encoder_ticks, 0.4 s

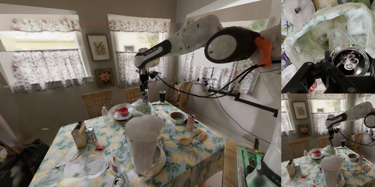R joints 2 31 -13 -77 6 109 -32, 709 -94 371, 2 0 -100, -39 92 0, 57. Camera 226 478 663, 63 -68 -36, -75 -66 -7
2071,2406,1903,1170,2120,3294,1682,57

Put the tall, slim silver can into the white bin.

2054,2500,1912,1336,2126,3207,1674,56
